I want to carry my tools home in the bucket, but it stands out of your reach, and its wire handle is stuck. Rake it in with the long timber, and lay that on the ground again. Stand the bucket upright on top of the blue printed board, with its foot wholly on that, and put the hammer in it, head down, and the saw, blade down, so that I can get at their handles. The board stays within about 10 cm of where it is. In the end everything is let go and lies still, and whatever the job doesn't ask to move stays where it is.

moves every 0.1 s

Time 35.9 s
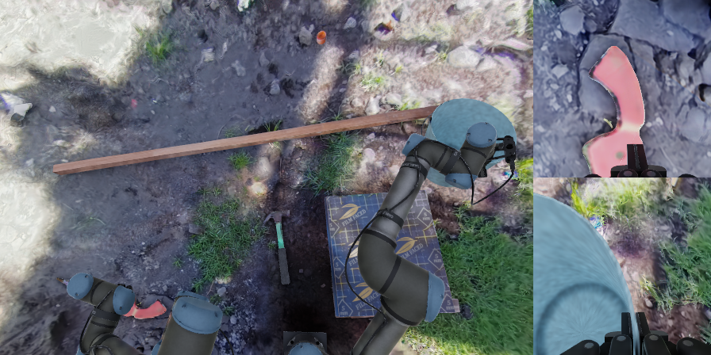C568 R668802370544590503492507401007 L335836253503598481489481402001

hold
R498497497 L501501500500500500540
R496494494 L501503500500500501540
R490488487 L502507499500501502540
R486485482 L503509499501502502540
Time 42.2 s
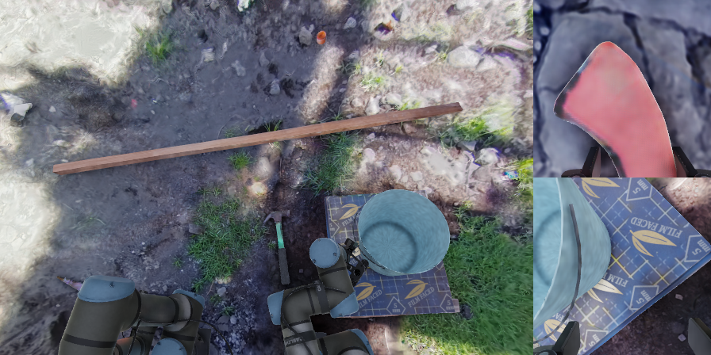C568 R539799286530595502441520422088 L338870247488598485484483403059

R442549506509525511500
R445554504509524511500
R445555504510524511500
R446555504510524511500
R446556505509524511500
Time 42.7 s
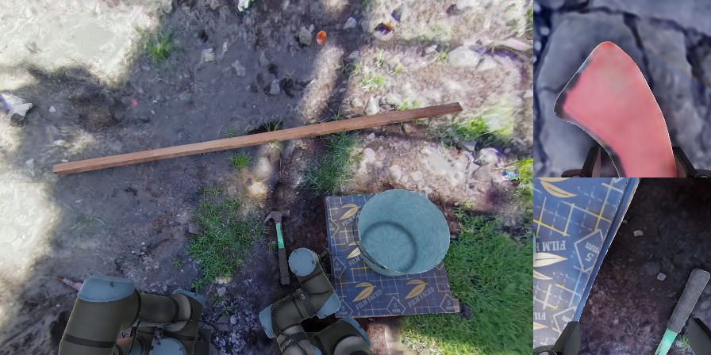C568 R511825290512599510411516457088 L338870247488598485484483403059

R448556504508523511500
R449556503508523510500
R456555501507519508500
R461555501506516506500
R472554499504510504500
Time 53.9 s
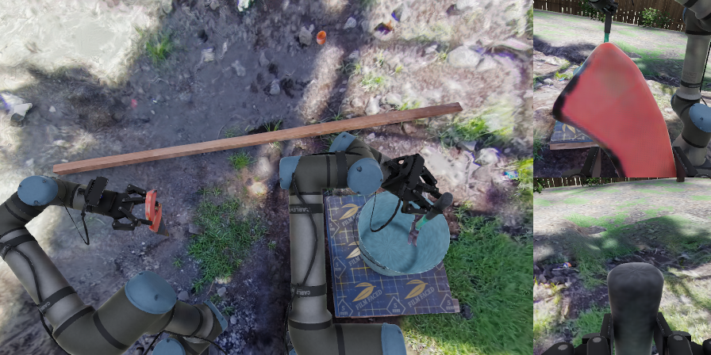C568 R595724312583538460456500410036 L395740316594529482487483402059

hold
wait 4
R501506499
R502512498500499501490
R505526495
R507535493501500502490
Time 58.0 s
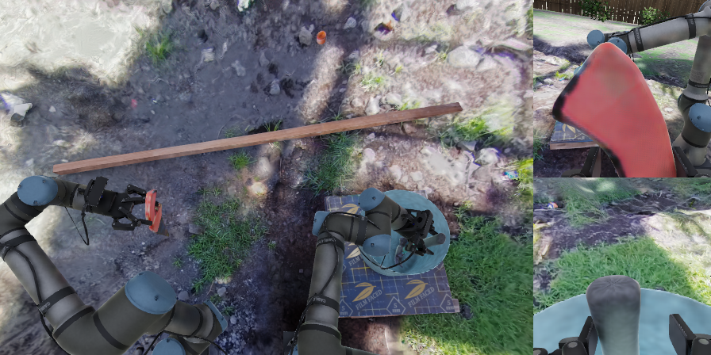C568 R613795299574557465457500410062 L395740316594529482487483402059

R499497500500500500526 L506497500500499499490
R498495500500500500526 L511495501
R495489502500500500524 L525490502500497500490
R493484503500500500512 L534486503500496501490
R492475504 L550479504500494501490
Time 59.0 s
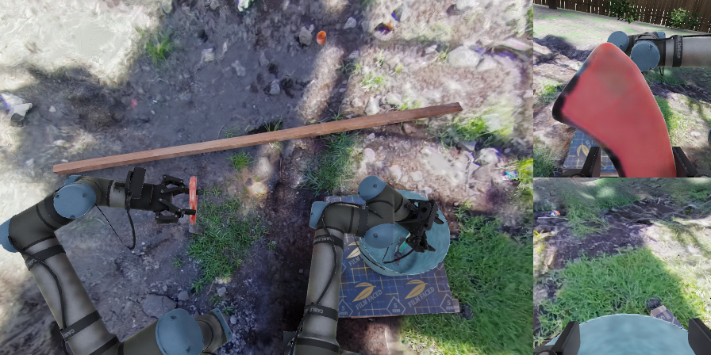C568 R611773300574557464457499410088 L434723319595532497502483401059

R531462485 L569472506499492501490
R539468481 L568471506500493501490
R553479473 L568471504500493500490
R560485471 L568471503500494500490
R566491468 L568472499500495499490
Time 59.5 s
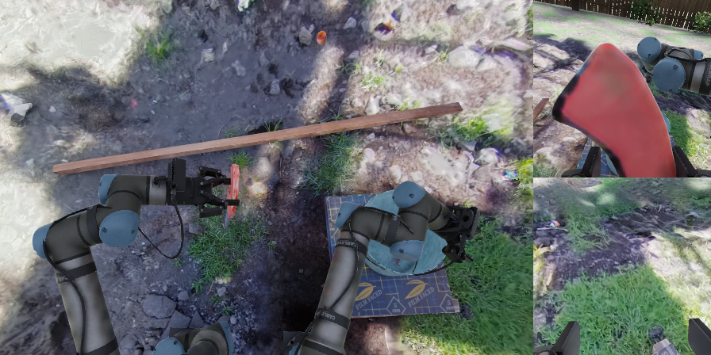C568 R632762290574557465457500410088 L465709321594533507513483402059

R566494468 L568471496500496498490
R567494467 L568471493501497496490
R567494467 L568471491501498495490
R567494468 L568471489501498495490
R566494468 L568471489500498495490
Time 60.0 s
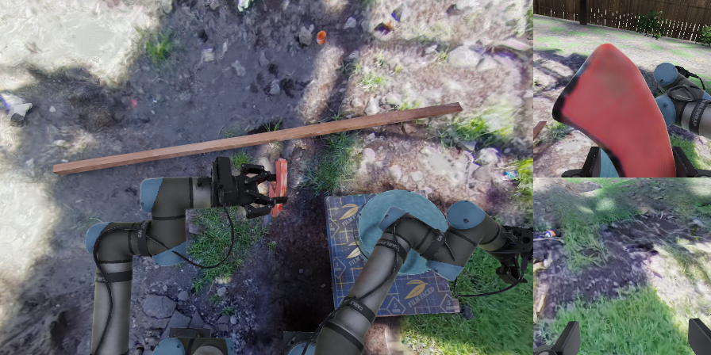C568 R663759275574557464457500410088 L496695318595528512517485403059

R565494469 L567474490500498495490
R564494469 L567475490500499495490
R554495474 L566479489501499493490
R546497477 L566483487501499492490
R530498485 L564492485502500490490
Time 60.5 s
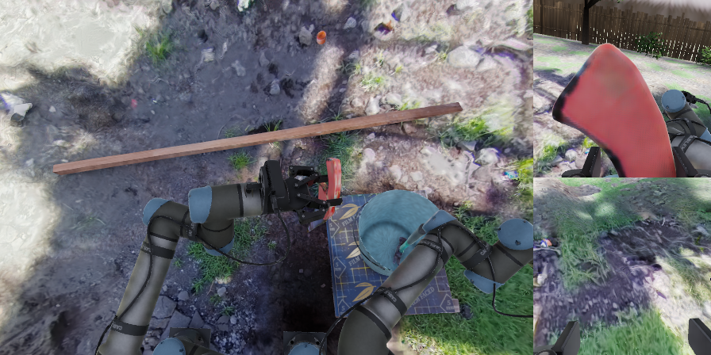C568 R688757262574557464457499410088 L527685312597517515518484403059

R521498489 L563496483503500489490
R509499496 L560502482503500487490
R504499498 L559503482503500487490
L550504485502500489490
L542504487502500491490
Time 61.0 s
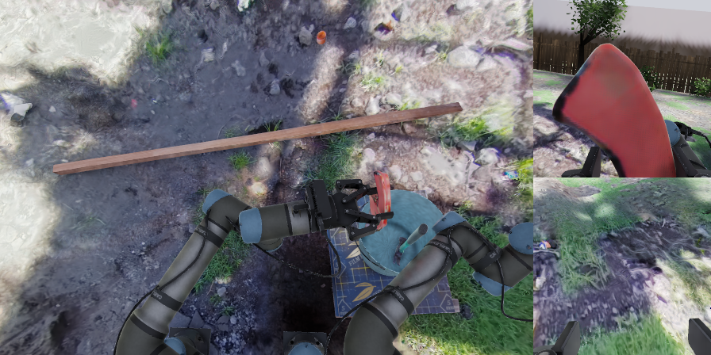C568 R692756261574557464457499410088 L552685304599498515515485402059

L528503491502500493490
L520502494501500495490
L509501498
L504501499
hold
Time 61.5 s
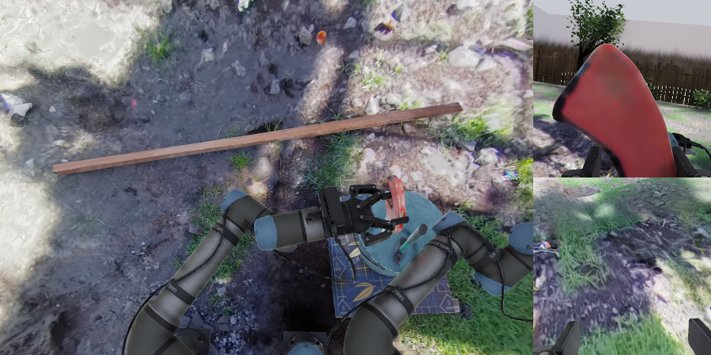C568 R692756261574557464457499410088 L559685302598492515514486402059

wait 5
L500506501
L500511502
L500524505
L499533508
L498548510501500499490
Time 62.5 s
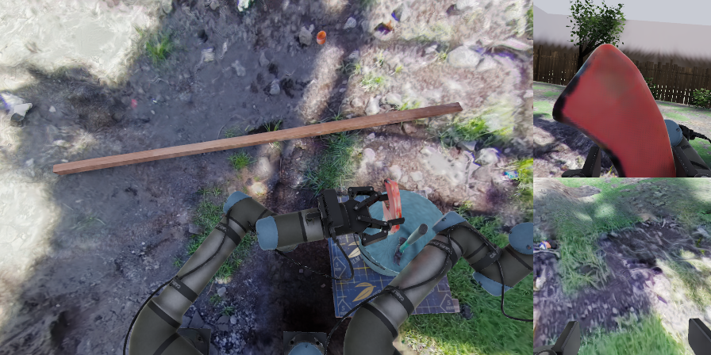C568 R692756261574557464457499410088 L559695304599492515514486402059

L497555510
L497562508500500498490
L496563506
L495563504500500498490
L494563503501500498490
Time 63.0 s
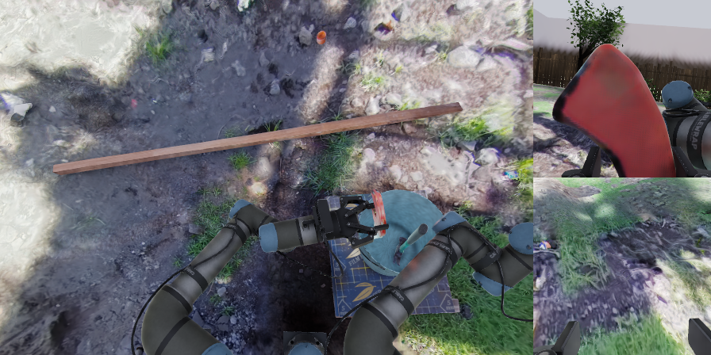C568 R692756261574557464457499410088 L557720306598490515514486402059

L493562502
L493563502500500498490
L494558502500500498490
L494555502500500497490
L495544502
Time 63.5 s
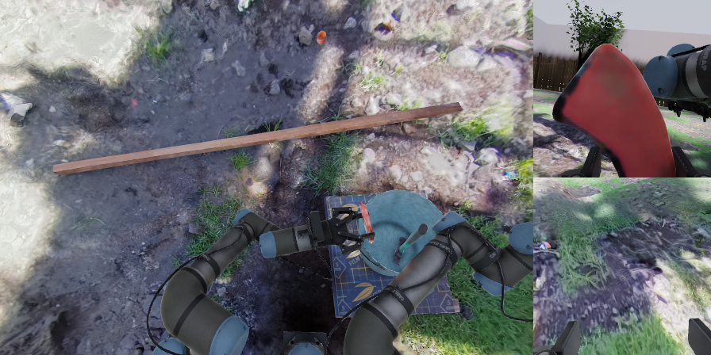C568 R692756261574557464457499410088 L554749307598485515513487402059

L495537501501500498490
L495525500
L495519500
L496512500
L497510500
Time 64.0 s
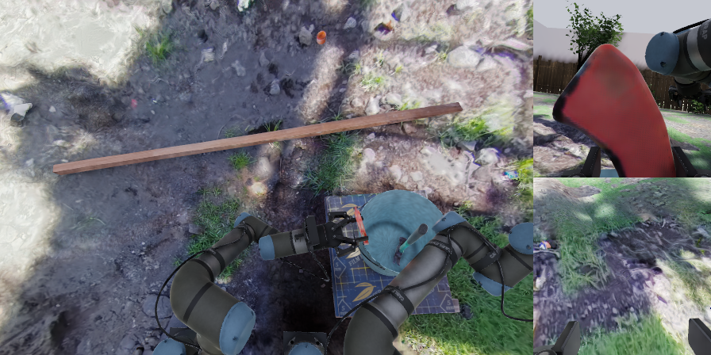C568 R692756261574557464457499410088 L552760307598484515513487402059

L498506500500500499490
L499504500
L500502500
hold
hold
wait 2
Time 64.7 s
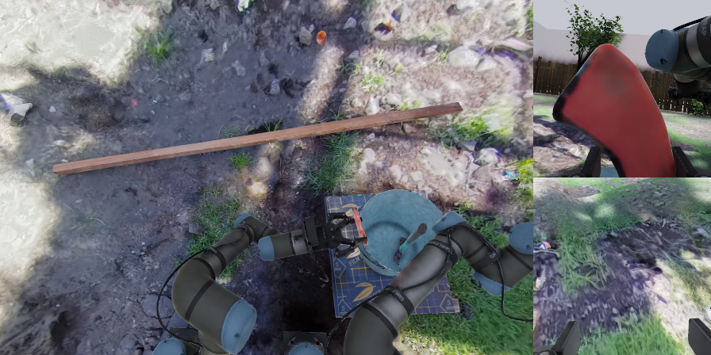C568 R692756261574557464457499410088 L552761307597483515512487402059

L500500501500500500529
L500500501500500500529
L500500500500500500529
L500500500500500500521
L500500500500500500508
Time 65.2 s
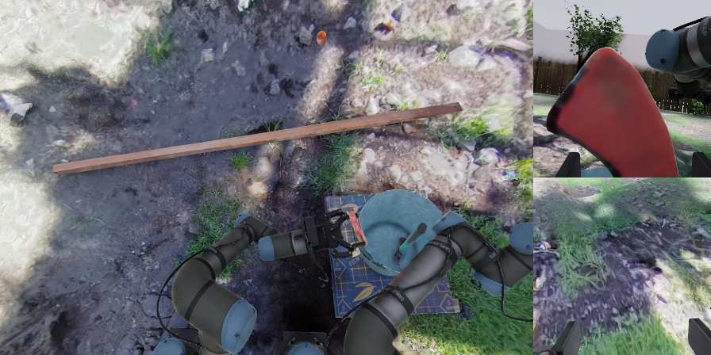C568 R692756261574557464457499410088 L552761307597483515513487402088

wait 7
L496500500
L493501499
L485502498
L480502496
L469501497
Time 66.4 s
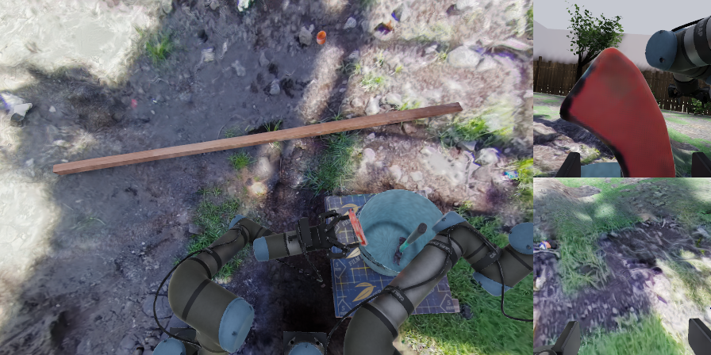C568 R692756261574557464457499410088 L546763306597483515513487402088

L462500498
L455497501
L454495503
L459492506
L464492506
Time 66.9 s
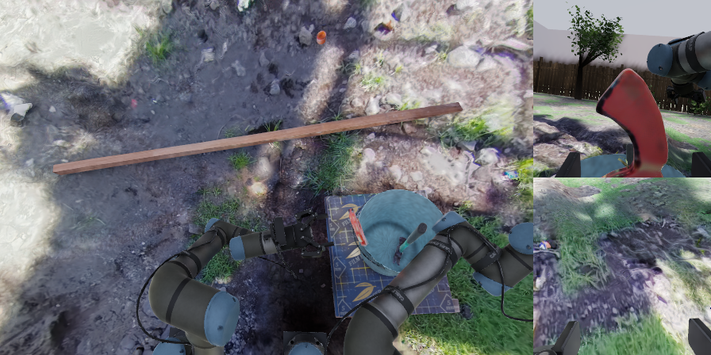C568 R692756261574557464457499410088 L528762308597483515513487402088

L475493505
L482495503
L493497501
L497498500
hold
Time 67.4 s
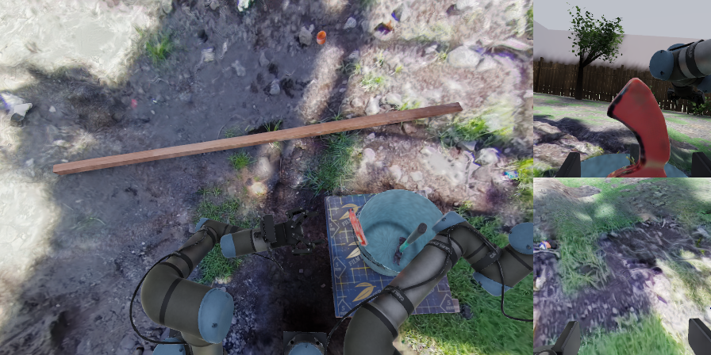C568 R692756261574557464457499410088 L521760309597483515513487402088

hold
hold
hold
hold
hold
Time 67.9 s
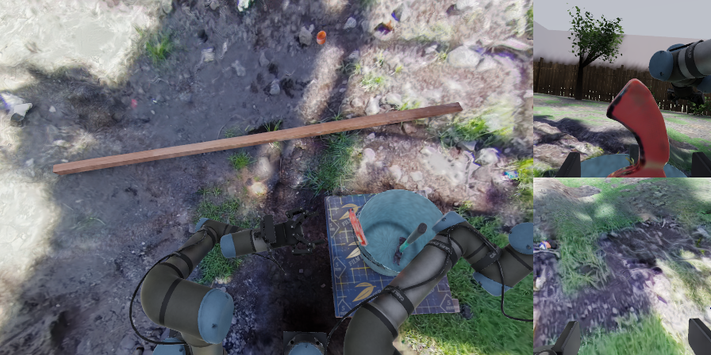C568 R692756261574557464457499410088 L521760309597483515513487402088

hold
hold
hold
hold
hold
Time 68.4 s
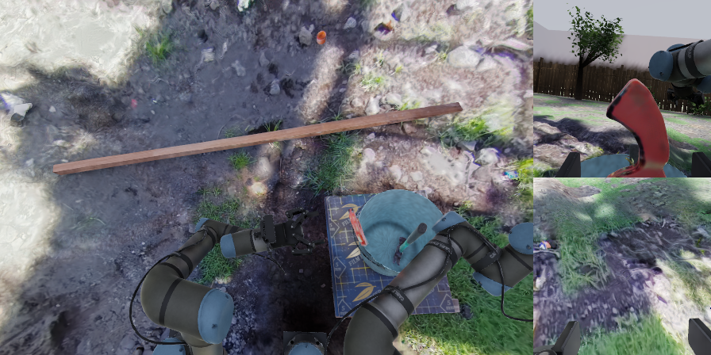C568 R692756261574557464457499410088 L521760309597483515513487402088

done
